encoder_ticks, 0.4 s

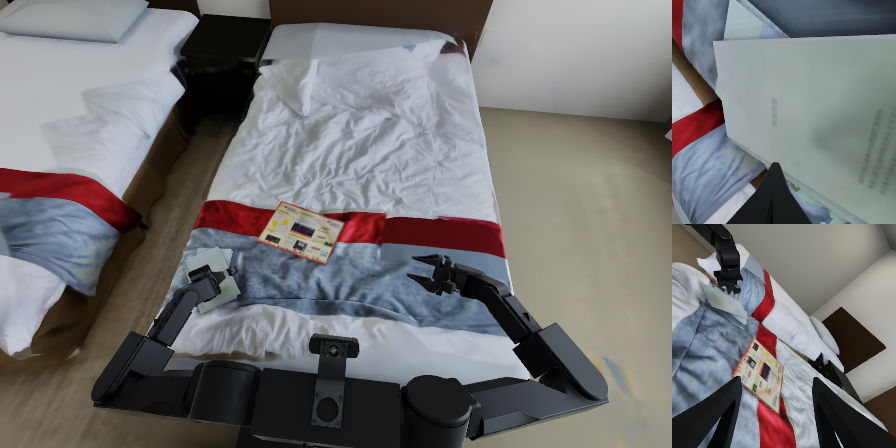R joints -51 68 59 -103 -18 29 -40, 394 -200 260, 20 98 1, 67 -14 73, 49. L joints 3 -57 -8 104 13 -32 -68, 392 456 48, 52 37 -77, -64 -44 -63, 0. Camera -101 -2 1152, 57 3 -82, 9 -100 3
1466,2820,2714,876,1847,2373,1592,49,2080,1402,1962,3236,2191,1682,1279,0

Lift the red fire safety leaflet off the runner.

1466,2820,2714,876,1847,2373,1592,50,2086,1401,1963,3238,2190,1681,1280,0
